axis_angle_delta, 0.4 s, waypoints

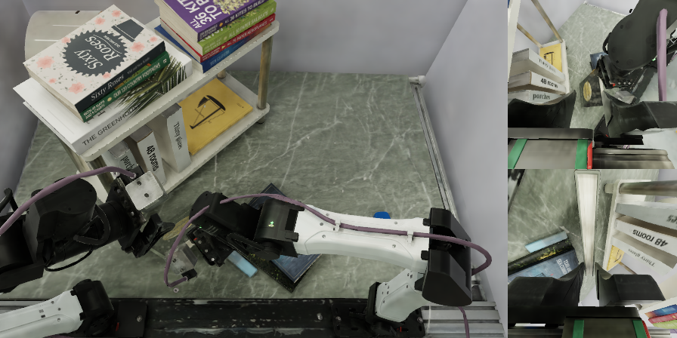R 164 50 176, 35 49 -80, 58 55 60, 18. L 122 139 310, 56 -71 -42, -82 -56 -13, 52. Camera -180 6 957, 52 -4 -86, -1 -100 4

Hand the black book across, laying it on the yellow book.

right position: -0.6 -1.6 1.8; rotation: -0.53 0.32 0.78 3.6; gripper: 0.4
left position: 0.0 0.0 0.0; gripper: 5.1
